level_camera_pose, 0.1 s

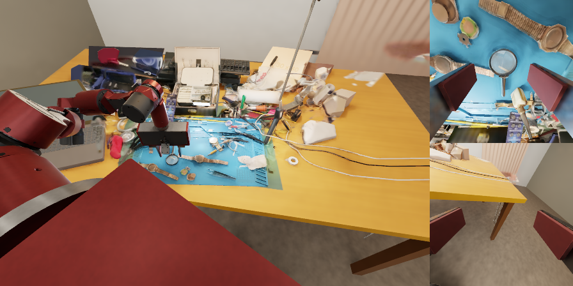R 576 567 3, 57 33 75, 82 -29 -50, 92. L -162 598 476, 0 100 7, -100 0 -1, 66. Base. Head 37 49. Camera 656, 0 75 66, 100 0 0
R644642251557533575582471450092 L459649369500600507400500499066 B500500500 E500500

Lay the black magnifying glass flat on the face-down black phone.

L459650369501600507400501499065
